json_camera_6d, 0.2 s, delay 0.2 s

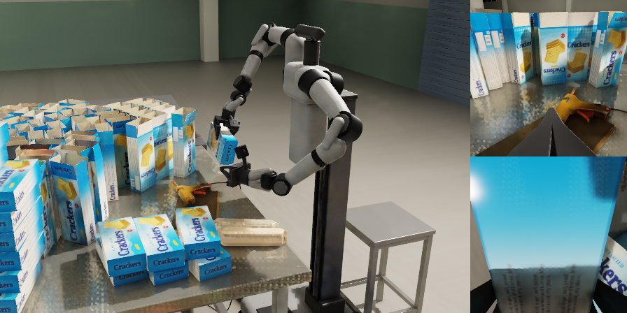R -51 -81 2200, -20 93 31, -94 -9 -34, 56. L -45 46 1807, -76 -22 62, 65 -25 71, 0. Camera 871, 0 -94 -34
{"right": {"position": [-0.051, -0.081, 2.200], "rotation": [0.285, 0.361, -0.888, -0.938, -0.087, -0.337], "gripper": 0.056}, "left": {"position": [-0.045, 0.046, 1.807], "rotation": [0.002, -0.942, -0.336, 0.654, -0.253, 0.713], "gripper": 0.000}}

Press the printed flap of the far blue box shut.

{"right": {"position": [-0.069, -0.094, 2.250], "rotation": [0.280, 0.370, -0.886, -0.930, -0.124, -0.345], "gripper": 0.050}, "left": {"position": [-0.046, 0.046, 1.807], "rotation": [0.002, -0.942, -0.336, 0.654, -0.252, 0.713], "gripper": 0.000}}
